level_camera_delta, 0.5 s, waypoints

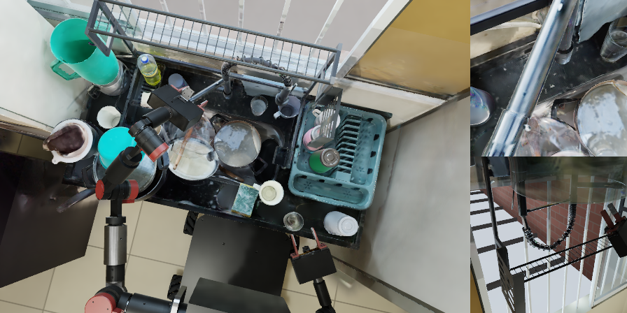R 244 1287 -129, -31 -9 95, -95 0 -31, 70. L -130 1092 326, 40 76 51, 79 0 -62, 70. Camera 1422, 0 99 12, 100 0 0

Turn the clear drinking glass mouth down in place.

R499554492480486493500 L499504502500501501500
